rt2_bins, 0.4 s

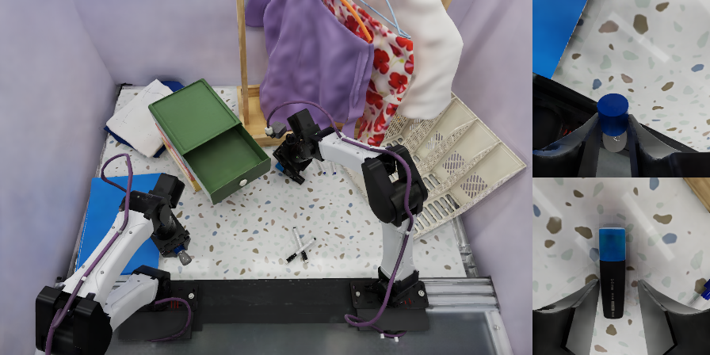R 387 -61 32, 31 38 -87, 77 -64 0, 43. L 113 255 82, 8 7 -99, 61 -80 -1, 26. Camera -157 31 973, 48 -1 -88, -1 -100 1

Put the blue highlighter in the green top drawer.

0 126 127 121 126 130 128 126 128 128 128 128 128 128 255
